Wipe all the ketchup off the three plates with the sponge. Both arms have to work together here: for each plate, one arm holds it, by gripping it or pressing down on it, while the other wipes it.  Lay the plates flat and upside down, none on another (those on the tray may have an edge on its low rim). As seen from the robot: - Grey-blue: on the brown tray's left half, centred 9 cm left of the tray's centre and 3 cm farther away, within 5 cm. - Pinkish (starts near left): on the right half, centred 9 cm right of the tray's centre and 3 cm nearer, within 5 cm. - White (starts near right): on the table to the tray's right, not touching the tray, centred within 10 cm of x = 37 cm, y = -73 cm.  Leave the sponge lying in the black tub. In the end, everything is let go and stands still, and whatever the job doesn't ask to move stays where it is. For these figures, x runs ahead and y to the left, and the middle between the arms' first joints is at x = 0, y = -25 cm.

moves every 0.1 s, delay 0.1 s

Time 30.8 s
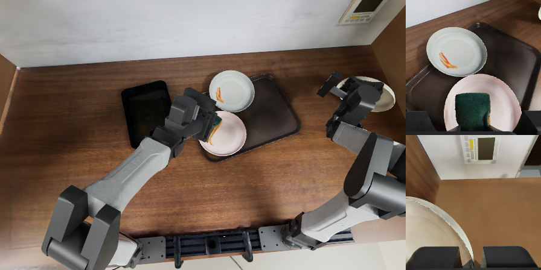C569 R647648350564511576507401508002 L505672324552562559581488442037

R496533494495501502500
R492535488494501504514
R488536483493501505506
R482538477492501506506
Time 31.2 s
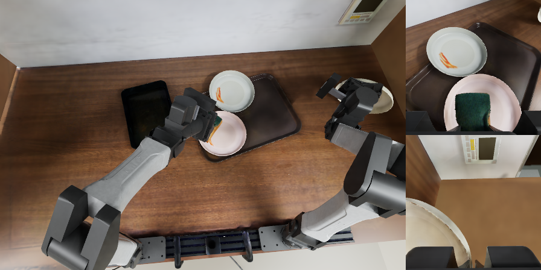C569 R647651349564512576507401509010 L505672324552562559581488442037

R477533472492501507500
R473536468490501510518
R470542467487502513511
R472552468483502516520
